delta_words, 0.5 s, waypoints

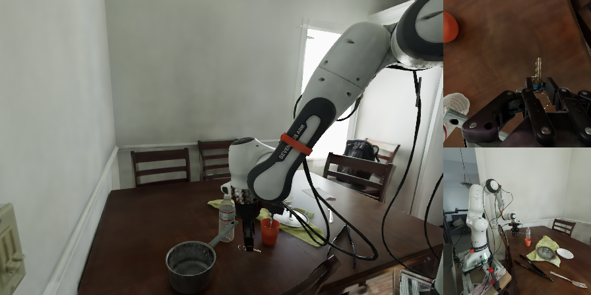R 103 444 609, 13 99 7, -11 8 -99, 21. Camera 556, 1 21 98, 100 -3 0

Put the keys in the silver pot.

R left 167 up 26 near 18 tipnear 2 cw 34 tipleft 7 close 21
